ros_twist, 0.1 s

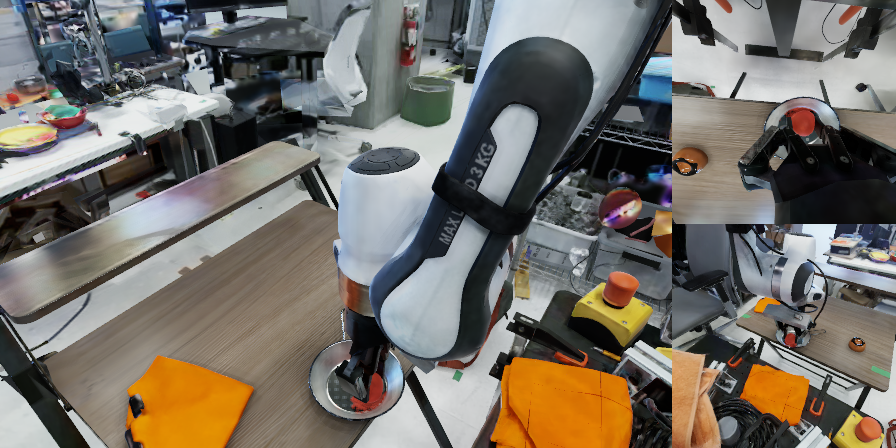R 489 73 27, 0 0 -100, -14 99 0, 42. Camera 271 405 562, 53 -63 -56, -77 -64 0

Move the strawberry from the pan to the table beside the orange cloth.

twist: {linear: {x: 0.002, y: 0.001, z: 0.028}, angular: {x: 0.00, y: 0.00, z: 0.00}}
gripper: {position: 0.002}
